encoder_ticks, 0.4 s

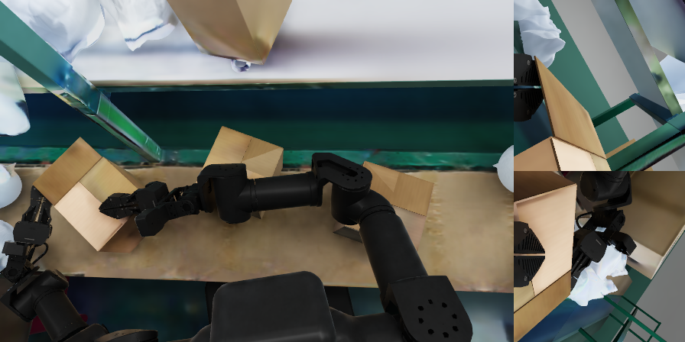R joints -61 -4 86 -91 -24 16 11, 349 375 209, 9 95 -30, 85 8 52, 2. L joints -1 41 24 -48 27 -49 -57, 465 552 171, 94 -34 6, -26 -83 -49, 3. Camera 150 -30 1043, 26 2 -96, -16 -99 -6
1351,1998,3021,1012,1774,2226,2170,2,2031,2513,2326,1498,2355,1494,1404,3

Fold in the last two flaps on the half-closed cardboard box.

1351,1998,3021,1012,1774,2225,2170,3,2037,2564,2343,1481,2289,1423,1427,3
